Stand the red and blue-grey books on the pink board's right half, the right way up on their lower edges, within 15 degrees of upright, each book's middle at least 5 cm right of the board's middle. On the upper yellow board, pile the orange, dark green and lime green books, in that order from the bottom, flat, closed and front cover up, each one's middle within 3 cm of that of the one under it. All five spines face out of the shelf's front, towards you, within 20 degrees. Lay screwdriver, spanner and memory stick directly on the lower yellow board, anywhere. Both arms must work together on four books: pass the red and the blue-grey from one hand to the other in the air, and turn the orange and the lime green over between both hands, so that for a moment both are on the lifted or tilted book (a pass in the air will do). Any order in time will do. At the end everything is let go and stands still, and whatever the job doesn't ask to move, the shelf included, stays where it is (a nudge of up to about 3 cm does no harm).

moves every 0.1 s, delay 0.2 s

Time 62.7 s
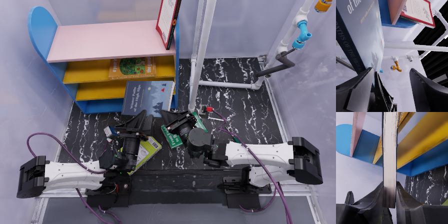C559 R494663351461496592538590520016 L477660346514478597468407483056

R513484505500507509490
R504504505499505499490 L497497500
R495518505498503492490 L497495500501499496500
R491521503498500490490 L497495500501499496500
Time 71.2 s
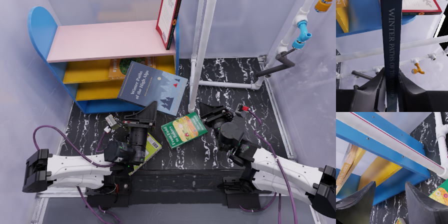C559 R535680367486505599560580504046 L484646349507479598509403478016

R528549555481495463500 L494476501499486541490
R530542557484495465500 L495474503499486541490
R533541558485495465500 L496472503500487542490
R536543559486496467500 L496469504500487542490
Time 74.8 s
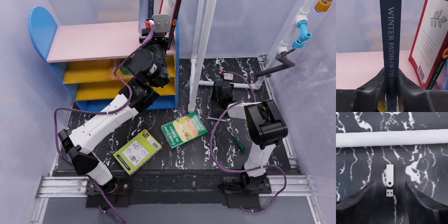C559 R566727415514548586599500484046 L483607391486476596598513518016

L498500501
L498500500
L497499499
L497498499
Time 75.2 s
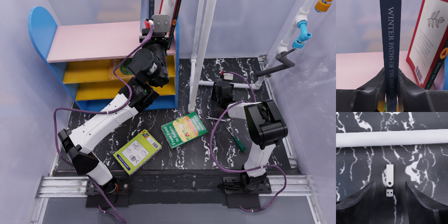C559 R566727415514549586599500484046 L483607392487476596598512516016

L497498499
L497497498
L497497498
L497497498
L497497498
L497497498
L497497498
L498498498
L498498499
hold
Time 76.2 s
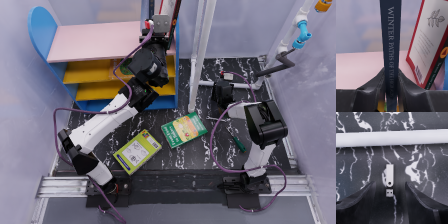C559 R566727415514549586599500484046 L483607392487476596598512516016

hold
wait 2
R499509500 L504504514500501500490
R498518500500501500500 L507507527500503500490
R497523500 L511511538500505500490
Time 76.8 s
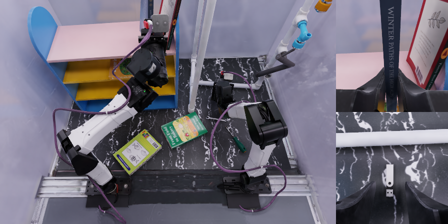C559 R566727415514549586599500484046 L483607392487476596598512516016

R497520501 L519514542500507500490
R496508503503501501500 L524515534500508501490
R496501506505501501500 L527517523500508500490
R496505504504501501500 L524515513500506499490
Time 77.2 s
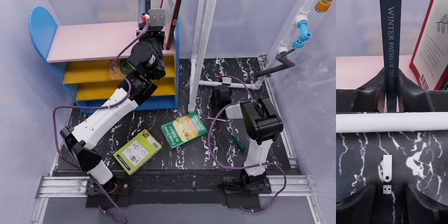C559 R566735414515552584599498484046 L481609401487476596598511516016

R497505502503501501500 L517509507501504498490
R497505500 L517507506501503498490
R498505497 L519508507501502498490
R498505497 L519508507
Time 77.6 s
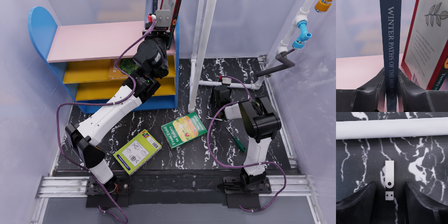C559 R566736416515549586599500483046 L485612404491477597598513512016

R498505497499501500460 L521507506
R498505497499501500460 L521504504501502498490
R499505496499501500467 L521500501502502497490
R500505496499501499489 L518498501502501497490
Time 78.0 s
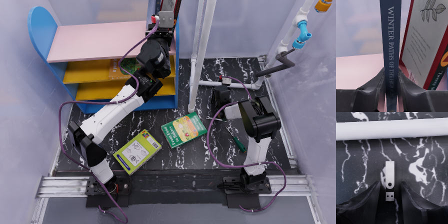C559 R566735416515548587599501483012 L487615406492478597598515512016

R500505496498501499489 L517500501502501497490
R500505496498500499489 L516502501502500497490
R500505497 L514502501502500497490
R500505497 L513502501502500497490
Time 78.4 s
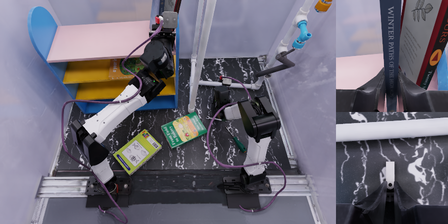C559 R566735416516547587598501482012 L490615406493477597598514510016

R499505497 L511502501501500497490
R500505497 L510502500
R500505497 L510502500
R500505497 L510502500
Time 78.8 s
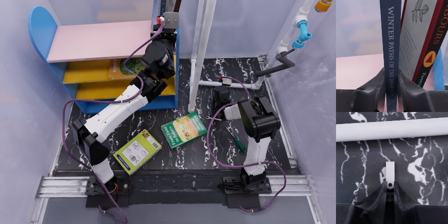C559 R566735416516547587598501481012 L491615406493477597599513510016

R500504497 L509502500
R500504497 L507502500
R500504497 L505501500
R500504497 L504501500
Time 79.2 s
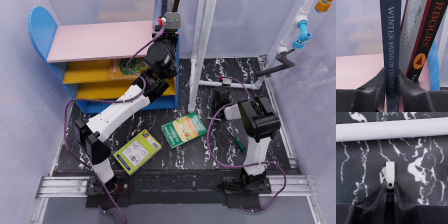C559 R566735416516547587598501481012 L492615406492476597599511511016

R500504497 L504501500
R500504497 L503501500
R500504497 L503501500
R500504497 L503501500
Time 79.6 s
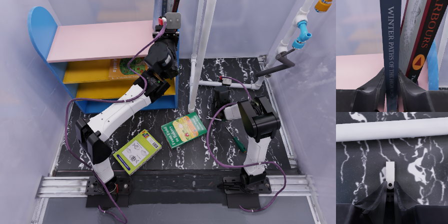C559 R566735416516547587598501481012 L493615406491476597599511512016

R500504497 L503501500
R499504497 L503501500
R500504497 L503501500
R500504497 L503501500
R500504497 L503501500
R500504497 L502501500
R500504497 L502501500
R500504497 L502501501
R500504497 L502501501
R500504498 L502501500
R500504497 L502501500
R500504497
R500504497
R500504497
R500504497 L504501501500502500490
R500504497 L507501501500503500490
R499504497 L507501501
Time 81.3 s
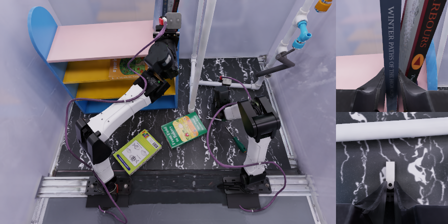C559 R566735416516547587598501481012 L493615406492476597599511511016

R500504497 L505501501
R500504498 L503501501
R500504497
R500504497
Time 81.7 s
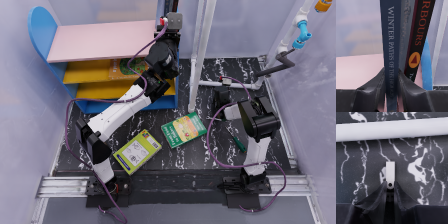C559 R566735416516547587598501481012 L494615406495476597599511508016

R500504497
R500504498
R500504498
R499504497
